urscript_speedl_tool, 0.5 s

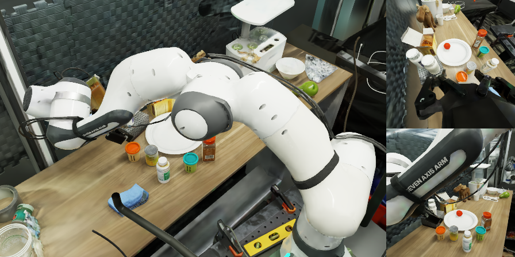R -215 866 862, 63 69 36, 48 2 -88, 82. Camera 995, 0 71 71, 100 0 0

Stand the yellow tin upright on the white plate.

speedl(in_tool([0.017, 0.029, 0.022, -0.37, -0.38, 0.47]), a=5)
rq_move(0)
